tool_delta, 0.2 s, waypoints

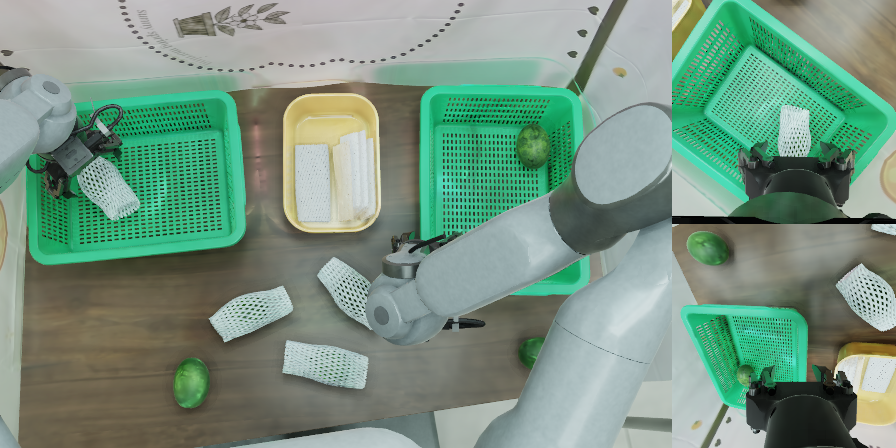R 154 1174 250, 24 86 46, -97 24 5, 64. L -389 1227 359, 1 100 -1, -73 0 -69, 89. Camera 1325, 0 98 22, 100 0 0

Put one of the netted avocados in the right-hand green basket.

R526559477497518473499 L500500500
